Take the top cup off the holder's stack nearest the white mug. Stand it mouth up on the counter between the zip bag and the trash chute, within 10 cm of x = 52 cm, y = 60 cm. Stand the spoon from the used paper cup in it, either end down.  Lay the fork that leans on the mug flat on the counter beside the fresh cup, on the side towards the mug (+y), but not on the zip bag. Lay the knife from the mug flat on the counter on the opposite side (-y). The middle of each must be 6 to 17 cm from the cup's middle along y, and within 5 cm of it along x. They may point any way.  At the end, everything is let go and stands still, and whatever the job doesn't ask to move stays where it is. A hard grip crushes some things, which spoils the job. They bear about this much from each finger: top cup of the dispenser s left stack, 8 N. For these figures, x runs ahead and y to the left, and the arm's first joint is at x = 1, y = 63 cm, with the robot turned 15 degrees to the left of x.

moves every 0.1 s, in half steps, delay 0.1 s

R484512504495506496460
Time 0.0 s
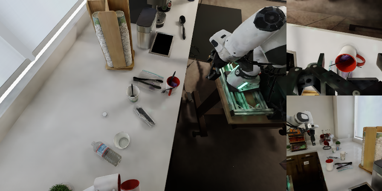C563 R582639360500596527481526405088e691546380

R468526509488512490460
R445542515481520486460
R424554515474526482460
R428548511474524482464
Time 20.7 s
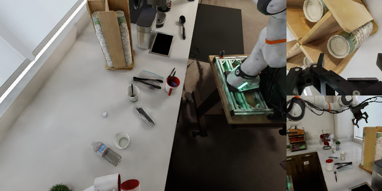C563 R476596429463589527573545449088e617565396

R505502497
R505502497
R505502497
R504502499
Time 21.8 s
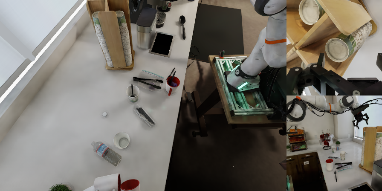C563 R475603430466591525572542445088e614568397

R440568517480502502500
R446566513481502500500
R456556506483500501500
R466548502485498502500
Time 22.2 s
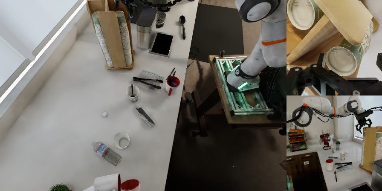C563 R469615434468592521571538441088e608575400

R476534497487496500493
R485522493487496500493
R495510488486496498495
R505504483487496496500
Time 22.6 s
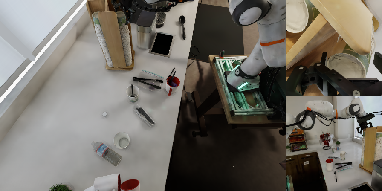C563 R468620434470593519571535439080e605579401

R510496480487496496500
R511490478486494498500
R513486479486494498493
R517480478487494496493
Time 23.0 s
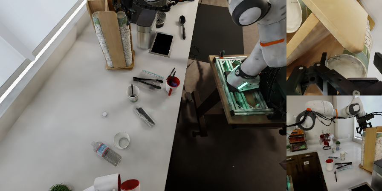C563 R470619432472595516572532438079e605579401

R521478479487494496495
R520476477487494496500
R520476477487494496500
R520476477489494496500
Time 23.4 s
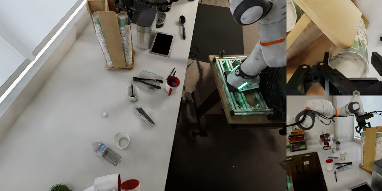C563 R473617430475596514573528438073e606579401

R513482483490494499500
R508486486490494499500
R505492489492494500491
R503494490491494501491
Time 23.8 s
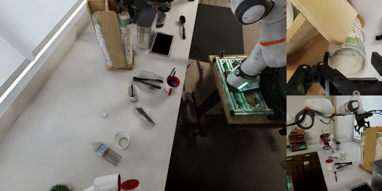C563 R474616429476596513573527437072e606578401

R502494492491494501494
R504500489492494500500
R504500489492494500500
R504500489494496498500
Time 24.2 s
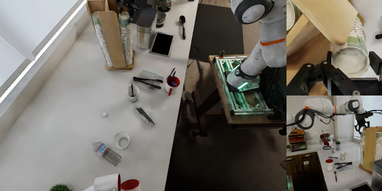C563 R474615429475596511574526438066e606578401

R503500490
R503500490
R503500490
R503500490
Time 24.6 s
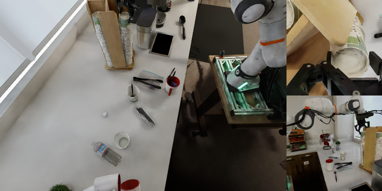C563 R474615429475596509574525438066e606578402

R502500492
R500500492
R500500492
R500500492
R500502494
R500502494
R500502494
R500502494
R500502494
R500502494
R500502494
R500502494
R500502494
R498506493
R498510493
R496512493
R497516491
R497520491499500498500
R494524492e490512499
R494528492
R494532492499500496500
R494536492
R494540492
R494544492498500493500
R494548492498500493500
R494550492498500493500
R496552493498500493500
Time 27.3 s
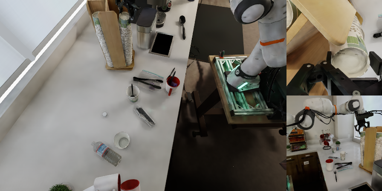C563 R474615428475597509575525438066e606578402

R497550491498500493500
R499548491498500493500
R498548493498500493500
R498546493498500493500
R498546493498500493500
R498546493498500493500
R498546493498500493500
R498546493498500493500
R499546491498500493500
R499546491498500493500
R499546491498500493500
R498546493498500493500
R498546493498500493500
R500500500500500500500
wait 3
R498504501
R496506501
R493512502
R491516503
R489520503
R488524505
R488524505e493510502
R488524505
R488524505
R488524505
R488524505
R488524505
R488524505
R488524505
R488524505
R489524503
R488524505
R488524505
R488524505
R494516500
R499506498
R497500495
R499494491
R496494486501498502500
R493494483
R493496483
R492496485
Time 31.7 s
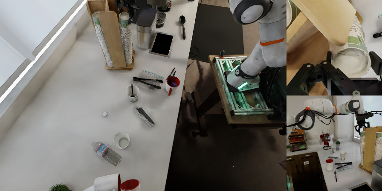C563 R474616428476597508575524439066e606579402

R493500488
R492504491
R494508492
R492512491502498501500
R492516493e495504496
R492520493
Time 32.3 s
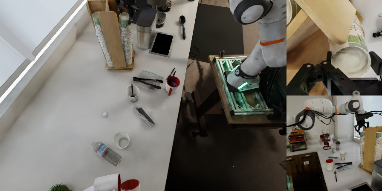C563 R474616427476597508575524439066e606579402

R492524493502500499500
R491528495
R491528495
R491528495
R491528495
R491528495
R491528495
R491528495
R491528495
R491528495
R491528495
R491528495
R491528495
R491528495
R491528495
R495514496
R501500498500500500500
R498496499
R498490501501500502500
R495484503503500505500e505494497
R494478505505500506500
R494478505505500506500
R494480505505502506500
R494482506503502505500
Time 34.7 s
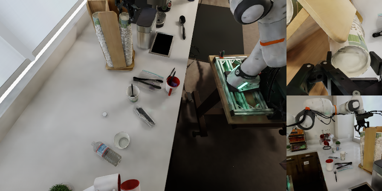C563 R474615427475597508576525440066e606578402

R493486508503502505500
R495490509503502505500
R495490511505502504500
R495492511505502504500
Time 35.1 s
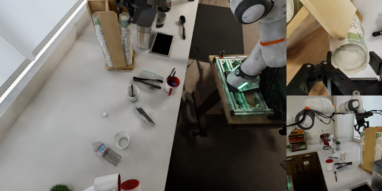C563 R474614426475596508576525440065e606578401

R495494511
R494498513
R495502515
R493504515
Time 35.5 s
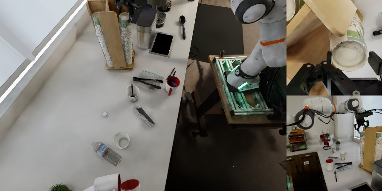C563 R474612426474596508576526440065e606578401

R495504511
R496504507
R497504503
hold
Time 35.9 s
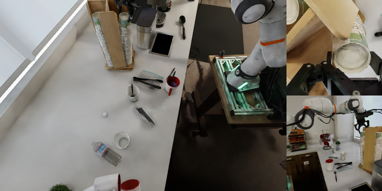C563 R473613428473596509575527440065e606578401

hold
hold
hold
hold
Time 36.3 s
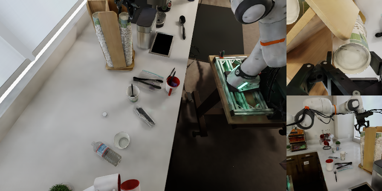C563 R473613428473596510575527440065e606578401

hold
R500504500
R500508500
R500512500498500499500
R500514500
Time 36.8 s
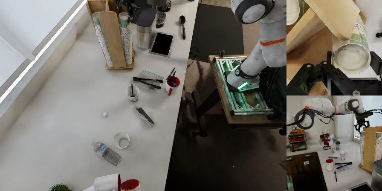C563 R473614428473596510575527440065e606578401

R500514500499500498500
R500514500
R500514500
R500516500497500497500
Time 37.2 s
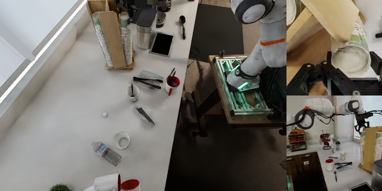C563 R473616428474596510575527440065e606578401

R499518502e491512503
R499520502
R498518499
R497512497
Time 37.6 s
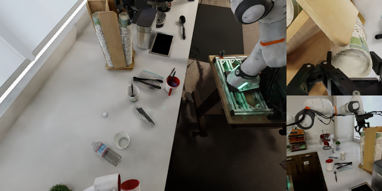C563 R473617428475596510575526439066e606578401

R497510497
R497510497
R497510497
R497510497
R497510497
R497508497
R497508497
R497508497
R497506497
R497506497
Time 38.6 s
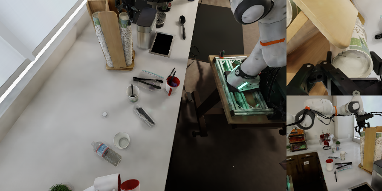C563 R473618428475596510575526439066e606578401

R497504497
R497504497
R499504498
R499504496
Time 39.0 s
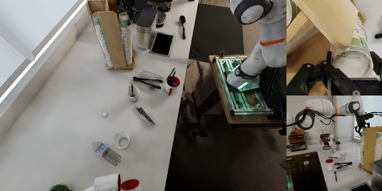C563 R473618428475596509575525439066e606578402

R501502496
R501502496
R501502496
R501502496
R501502496
R501502496
R501502496
R501506496
R501508496501498496500
R501512496
R503516497
R503520497
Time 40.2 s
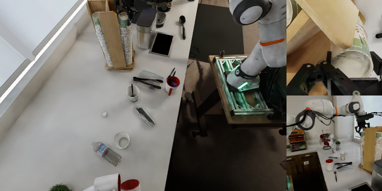C563 R472618428475596509575526439066e605579402

R505522497500498494500
R505522497500498494500
R506522495500498494500
R506522495500498494500
R507522496500498494500
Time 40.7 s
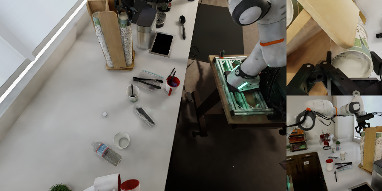C563 R472618428474596509575526439066e605580402

R507522496500498494500
R508522494500498494500
R508522494500500494500
R508522494500500494500
R508522494500500494500
R508522494500500494500
R508522494500500494500
R508522494500500494500
R508522494500500494500
R502504501501500498500
R496486505503500503500
R493468508506500508500
R490450512507500511500
R492422512510500516500
R498396514511500518500
R502370513513500521500
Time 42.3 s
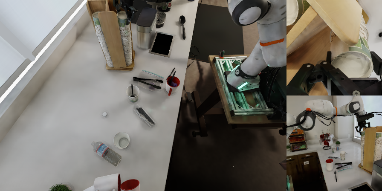C563 R470615429470595510574529439066e605579402

R514352510513500521500
R520344508513500521500
R525346508513502521500
R525352508513502521500
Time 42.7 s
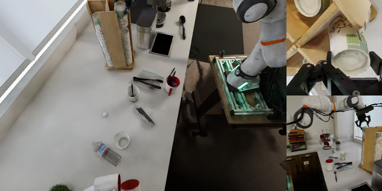C563 R470598429461591512571538440065e608575401

R527362508511502520500
R527376506511502518500
R528388504510502516500
R525418506510502509500
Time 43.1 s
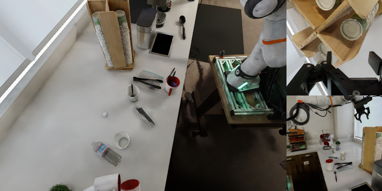C563 R472582428453587514567545441065e612571400

R521444506508502507500
R519462508507502504500
R516470509508502502500
R516472509508502502500
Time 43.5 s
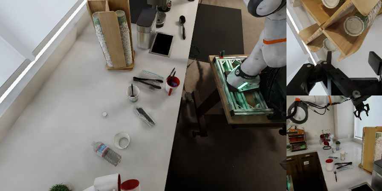C563 R472578428452586514566546441065e613569400

R516472509508502502500
R516474509508502502500
R514482508506502500500
R511492505
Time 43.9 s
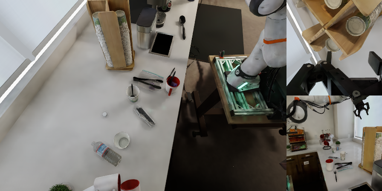C563 R474575429450585516565549442065e614568399

R506500502
R502504501
R500506500
hold
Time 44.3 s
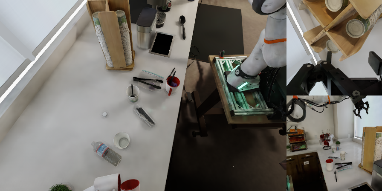C563 R475575429451586517566549443065e615567399

hold
hold
R498496499
R498496499
R498496499
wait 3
R493522502499502498522
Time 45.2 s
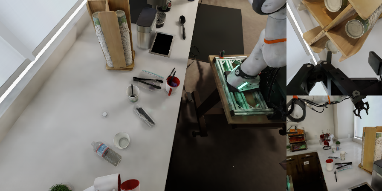C563 R475575429451586517566549442065e615567399

R488544505499502496522
R481572507499502491520
R476594509499502489511
R476592511499502491500
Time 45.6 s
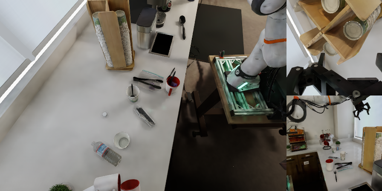C563 R474581430454587517567546441088e614568399

R474596511500502492500
R476594511501502490500
R478584510500502492500
R476586509500502492500
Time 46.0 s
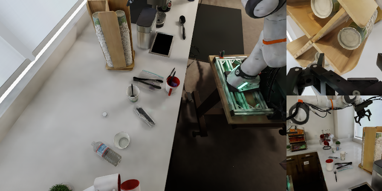C563 R471595431460590517569542441088e611571400

R476590511500502492500
R476584509500502492500
R476582511499500491500
R474578511498500493500
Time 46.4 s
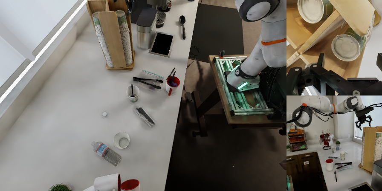C563 R469608432465592517570538440088e608576401

R476566511
R480556511497500495500
R485542508495500496493e474542511
R491534503492500498493
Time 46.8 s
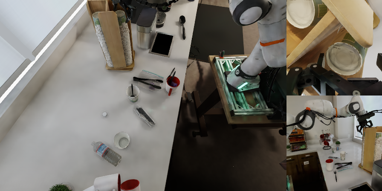C563 R467617433467593516571536440086e605580401

R501526496487504494495
R509520490483506493500e488522511
R515512484477508493500
R518508476473510494500
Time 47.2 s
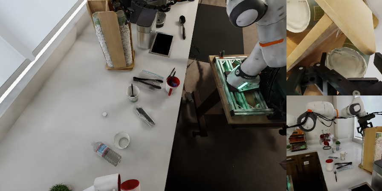C563 R468619433470594515570532437081e604582402

R515506479476508495500
R515504479476508495494
R513502479478508495494
R513502479478508495495
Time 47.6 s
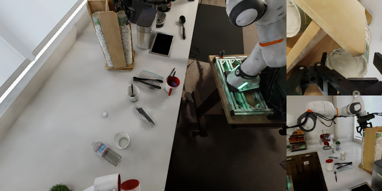C563 R470619431472595510567527431075e604582403

R513498477478510497500
R515494477478512497500
R515496479480508496500
R516496482484504497500
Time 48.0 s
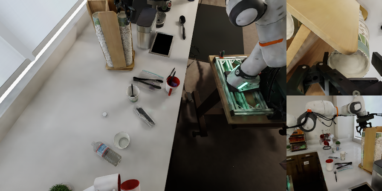C563 R471618430473596507563523426075e604582403

R513498485487500496500
R510500486487500496500e500502508
R510500486489500496500
R508500488488498498500e500502508
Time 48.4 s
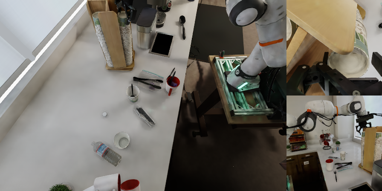C563 R471617429473596505562521425075e604582403

R505502491490498499500
R506502495494498498500
R503502497
hold
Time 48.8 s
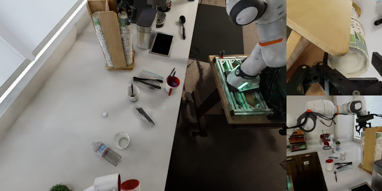C563 R472617428474597501562518424075e604582404

hold
hold
hold
hold
R498502501500500500493
